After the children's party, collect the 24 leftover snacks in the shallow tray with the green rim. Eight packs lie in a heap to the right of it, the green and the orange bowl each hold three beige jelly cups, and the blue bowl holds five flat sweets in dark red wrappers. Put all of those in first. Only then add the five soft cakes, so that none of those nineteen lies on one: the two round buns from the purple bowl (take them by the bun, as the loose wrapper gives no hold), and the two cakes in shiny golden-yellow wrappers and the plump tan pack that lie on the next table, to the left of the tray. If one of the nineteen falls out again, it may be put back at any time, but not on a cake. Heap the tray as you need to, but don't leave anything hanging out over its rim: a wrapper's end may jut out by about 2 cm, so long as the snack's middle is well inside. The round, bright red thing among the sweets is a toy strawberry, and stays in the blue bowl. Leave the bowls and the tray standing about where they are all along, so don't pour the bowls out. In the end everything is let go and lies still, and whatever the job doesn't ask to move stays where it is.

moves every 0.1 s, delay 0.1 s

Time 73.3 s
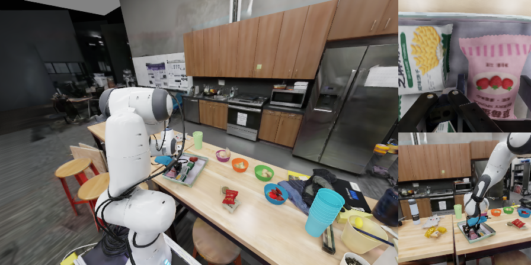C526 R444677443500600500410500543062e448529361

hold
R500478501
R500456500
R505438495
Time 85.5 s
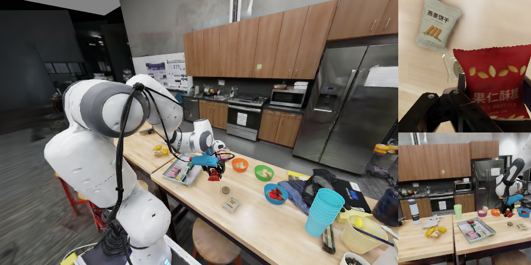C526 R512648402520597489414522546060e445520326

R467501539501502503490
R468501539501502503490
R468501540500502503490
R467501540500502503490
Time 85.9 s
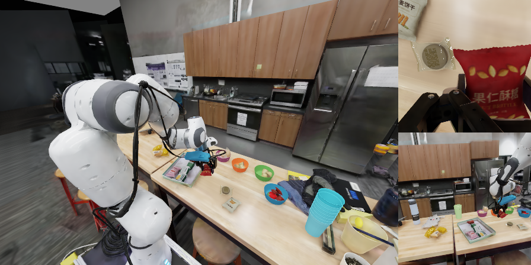C526 R502648413517598492413519545060e445521329

R467501540500501503490
R467501540500501503490
R467501540500502503490
R466501540501502503490
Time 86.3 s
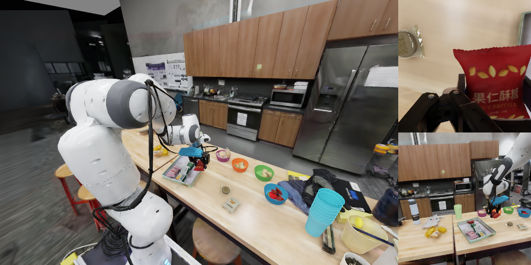C526 R493648422514599493412516544060e445521333

R466502541501502503490
R466502540500502504490
R466502541500502504490
R466502541500502504490
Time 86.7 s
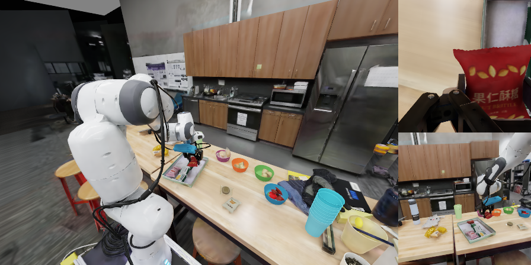C526 R481648434511599496411511543060e446522339

R466502541500502503490
R465503541500502503490
R465503541500502503490
R465503541500502503490
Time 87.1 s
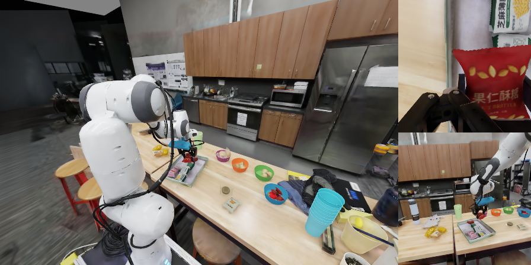C526 R473648443508600498410508543060e447523344

R465504541500502503490
R465506541500502504490
R467514539499502504490
R469522537499502504490
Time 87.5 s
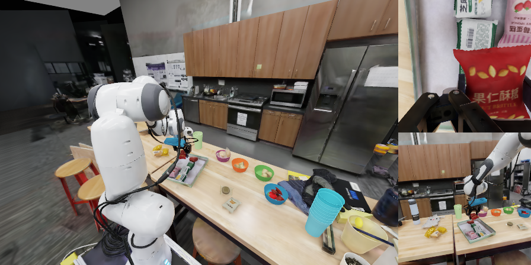C526 R462648454505600500409504541060e448525351

R476534531499502503490
R481543526500502503490
R488550521501502502490
R493553516501502501490
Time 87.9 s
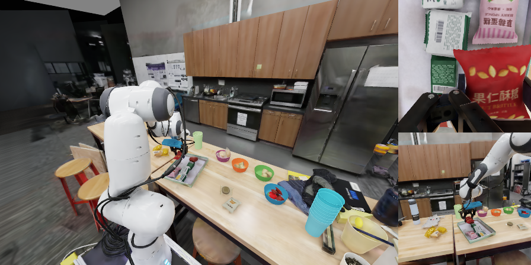C526 R455656460501600499409501540060e450529360

R496548513
R499542511
R501531511501502498490
R502524510501502497490
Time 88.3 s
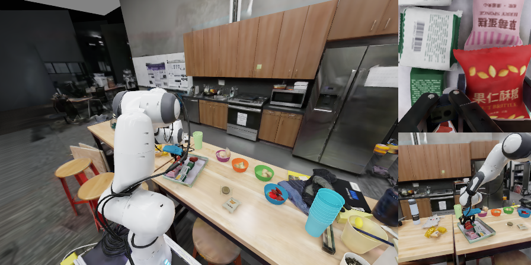C526 R453671462497600499409498541060e453534368

R503515509501502497514
R503509509501502497512
R503505508501502497512
R503504508501502497507
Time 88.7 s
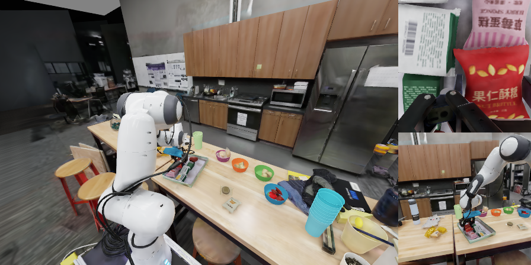C526 R453673462497600499409498541073e454535370

R503504507501502497500
R503505506501502497500
R502505506501502497500
R501504504
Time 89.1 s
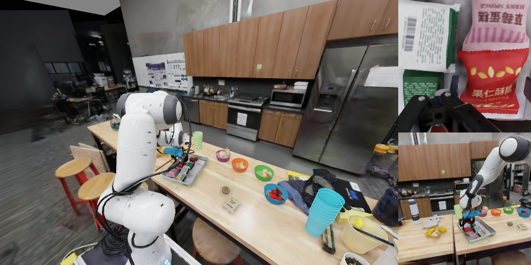C526 R454673463499600499409499542073e453536371

R501503502
hold
hold
R501477500
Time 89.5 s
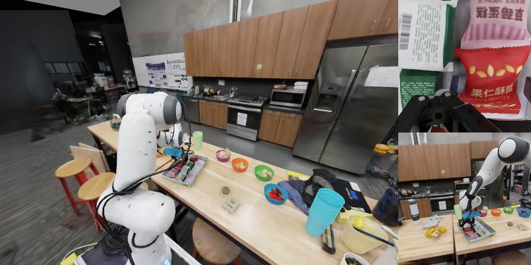C526 R454675464500600500410500543073e453536371

R500456500
R505439492500501500500
R509428481499502501500
R516438468498503502500
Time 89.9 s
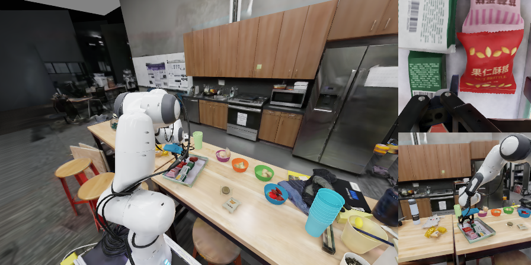C526 R455666466502600502410501544073e452534368

R522453458498503502500
R525469453498503502500
R527483449498502502500
R527489447498502503500
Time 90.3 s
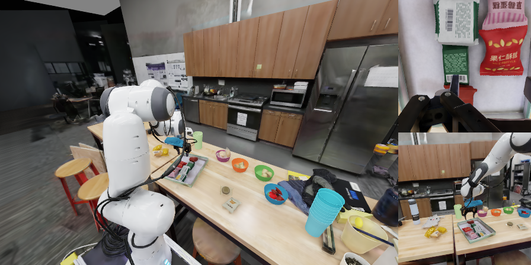C526 R464651459503600502413501549073e450527356

R526491448498502503500
R526491448498502503500
R527490449499502502500
R525491451499502502500
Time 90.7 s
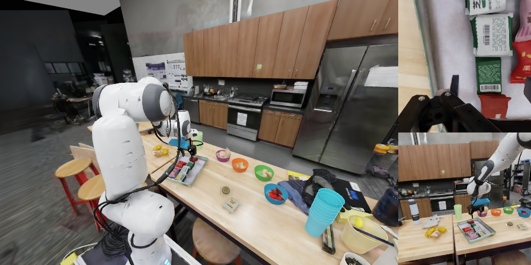C526 R473650450502600500415502552073e450525349

R525490450500502502500
R525491450500502503500
R524491452500502503500
R525491452500503503500
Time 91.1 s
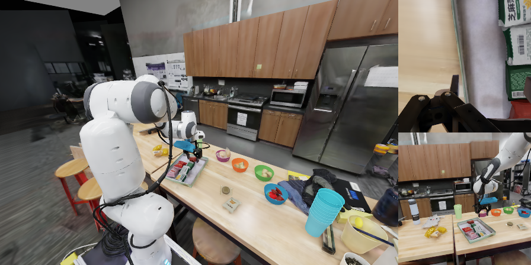C526 R482649439502600500417502556073e449523342

R525491452500503502500
R523491453500502502500
R523491453500502502500
R523491452500502503500
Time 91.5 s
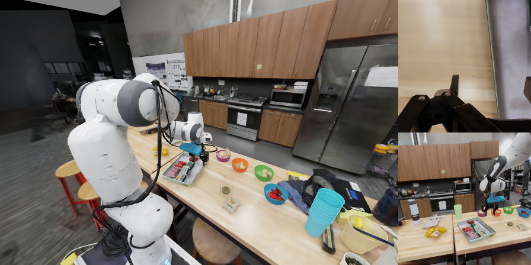C526 R493647427502600500420502560073e448521335

R523492453500502503500
R523492452500502502500
R523492453500502502500
R522492454
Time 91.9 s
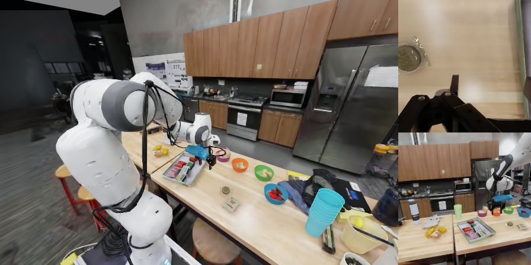C526 R503646416502600500423501564073e447521330

R523492453500501502500
R524492453500501502500
R523492454499501501500
R523492454499501501505
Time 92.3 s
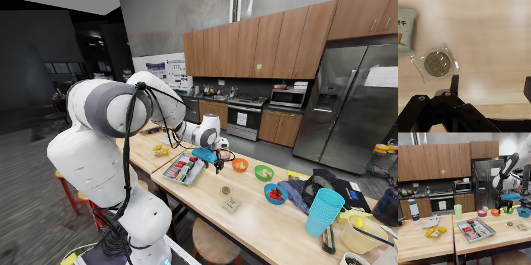C526 R513644406501600501426500567073e446520325

R523492454499501501505
R522493456499501501500
R523494455499501501500
R522495456500501502500
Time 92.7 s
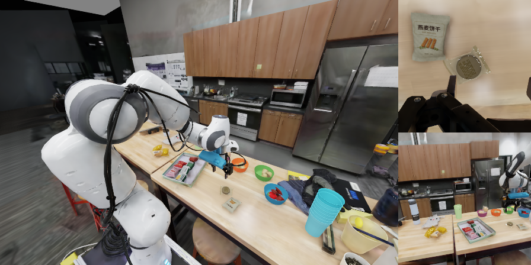C526 R522643395502600500429501570078e446520323

R519496459500501502500
R512496468
R508500474499499502500
R505503478499499501500
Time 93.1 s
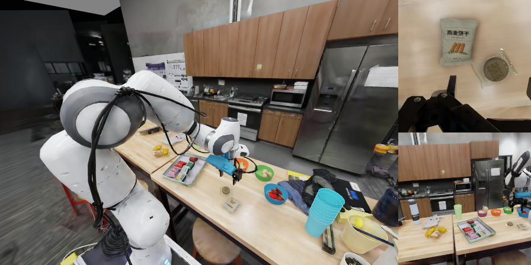C526 R529643386501600501431500573078e446520321

R505505480
R504507481
R503508484
R503508486500498501500
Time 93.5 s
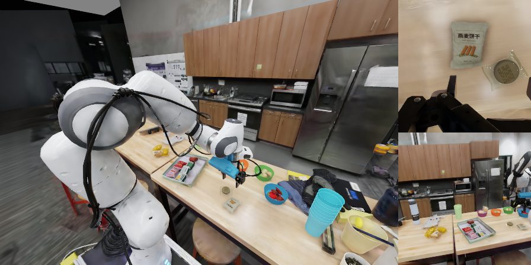C526 R532643382501600500432501574078e447521321

R503508487
R504508488
R504508488
R503507490500498501500
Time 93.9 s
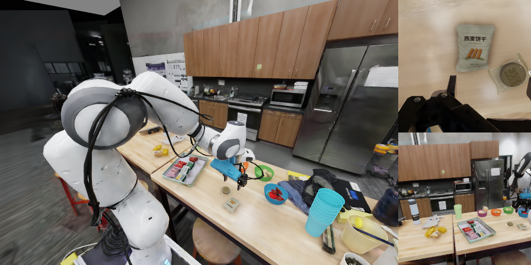C526 R533645380500600500433501574078e448521322

R501505492
R500504494
R500502495
R500501495
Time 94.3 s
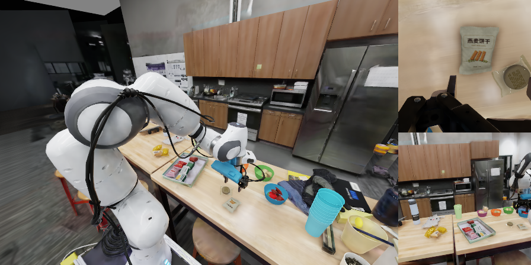C526 R534646379500600499433501574078e448521322

R499501496
R498501498
R497501500
R496501502
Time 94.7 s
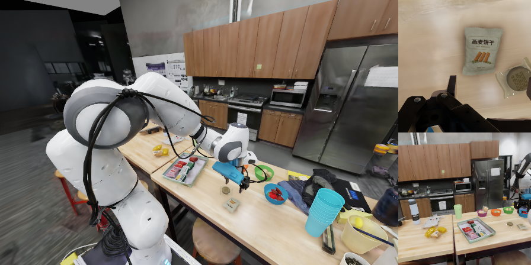C526 R534646377500600499431501573078e448521322

R496500502
R497500502
hold
hold
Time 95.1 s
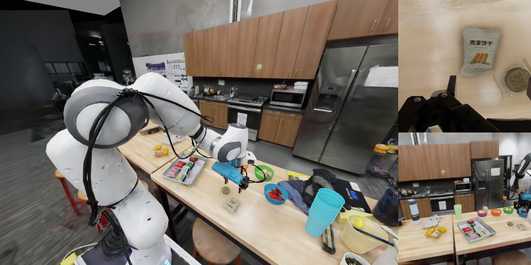C526 R534647378500600499431500572078e448521323

hold
hold
R500511499
R499524499
R499536498
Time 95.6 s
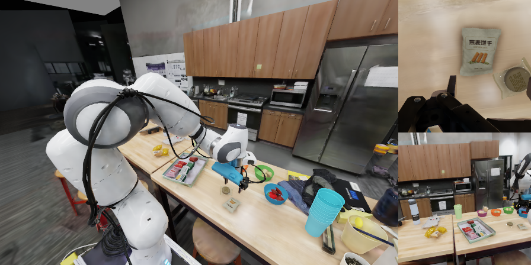C526 R533648378500600500431500573078e449521324

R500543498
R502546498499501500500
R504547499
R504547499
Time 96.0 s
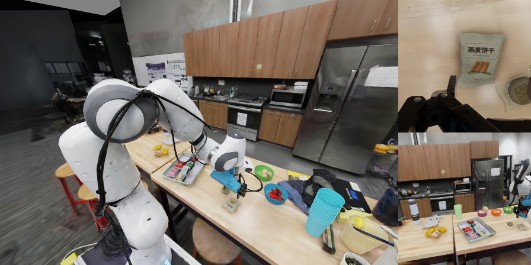C526 R532660378501600501432500573078e454521329

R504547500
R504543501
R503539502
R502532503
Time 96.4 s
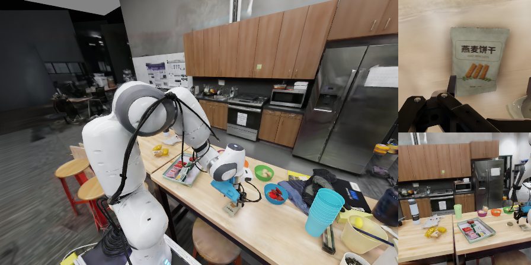C526 R533672376500600501433500574078e462524336

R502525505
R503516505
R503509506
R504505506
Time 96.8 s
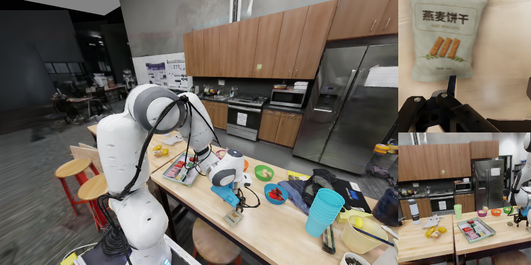C526 R532678376500600500432500574078e466525341

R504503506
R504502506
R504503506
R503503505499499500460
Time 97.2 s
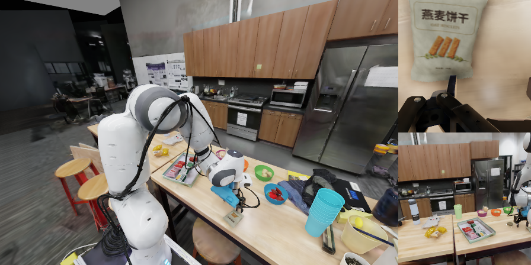C526 R533678377501600501432500574078e466526341

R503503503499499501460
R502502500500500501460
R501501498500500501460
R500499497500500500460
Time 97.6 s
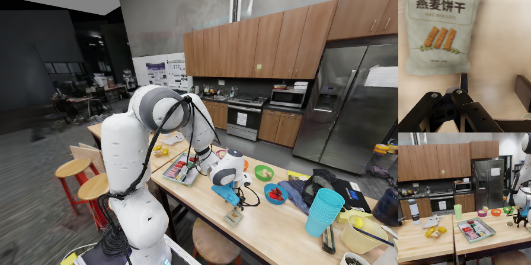C526 R534678378501600501432500573046e467526343

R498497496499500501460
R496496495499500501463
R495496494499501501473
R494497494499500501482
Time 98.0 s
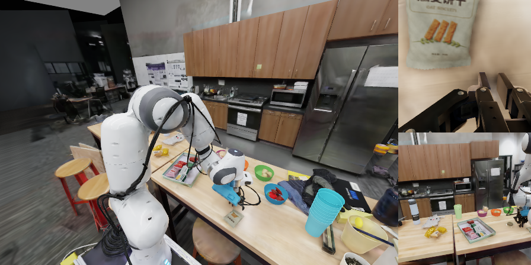C526 R534678379501600501432500573008e467526343

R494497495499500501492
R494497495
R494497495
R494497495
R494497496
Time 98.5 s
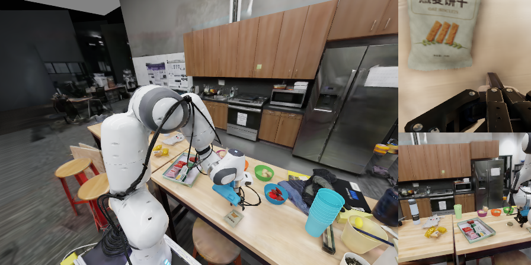C526 R534678378501600501432500573000e467526343

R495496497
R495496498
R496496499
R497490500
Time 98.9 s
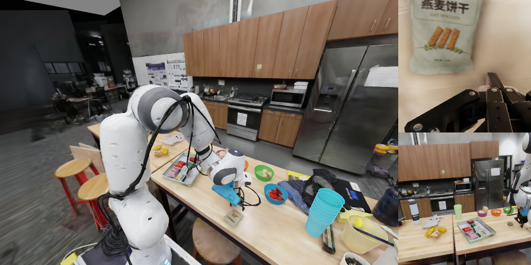C526 R533677378500600500431500572000e466526342

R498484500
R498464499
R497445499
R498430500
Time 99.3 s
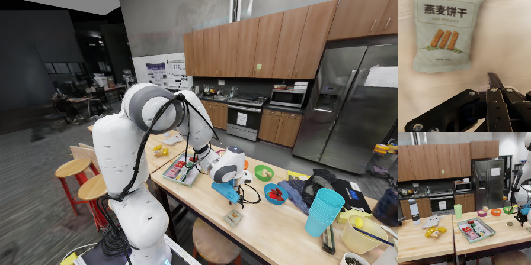C526 R532671377499600499431501573000e461524336

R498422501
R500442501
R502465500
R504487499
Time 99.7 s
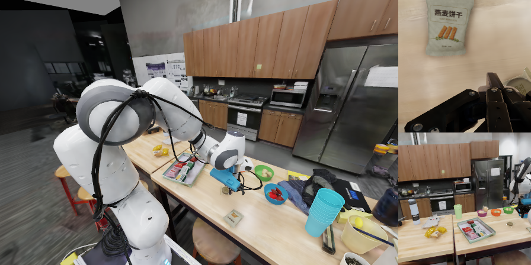C526 R531653377500600500431500573000e451521325

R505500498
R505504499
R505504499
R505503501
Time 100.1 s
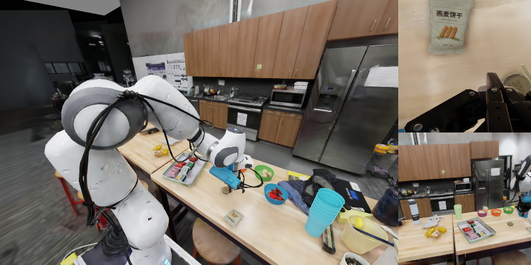C526 R531650377500600501432499573000e448521322

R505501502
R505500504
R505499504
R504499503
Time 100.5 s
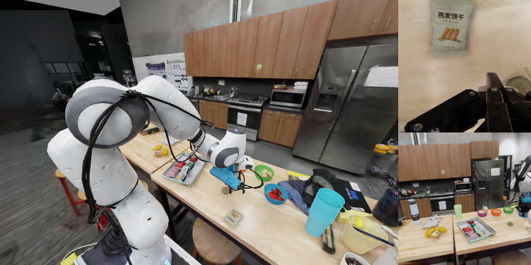C526 R531651377500600500432500573000e449521323

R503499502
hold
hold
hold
